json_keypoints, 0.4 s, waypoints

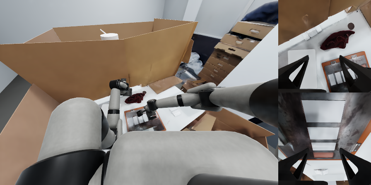R 404 -32 40, 4 -10 -99, 96 29 1, 89. L 538 191 179, 48 1 -87, 0 -100 -1, 89. Base. Camera 65 60 693, 69 1 -72, 0 -100 -1
{"right": {"points": [399.5, -20.1, 159.2, 352.5, -47.6, 39.2, 456.5, -15.9, 40.4]}, "left": {"points": [480.2, 190.3, 284.2, 538.5, 136.4, 178.9, 538.3, 245.4, 179.5]}, "base": [0.0, 0.0, 0.000]}

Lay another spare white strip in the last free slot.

{"right": {"points": [408.0, -95.4, 211.2, 356.7, -97.7, 89.7, 465.4, -110.9, 93.4]}, "left": {"points": [480.1, 190.3, 284.2, 538.5, 136.5, 179.1, 538.4, 245.5, 179.6]}, "base": [0.0, 0.1, 0.000]}
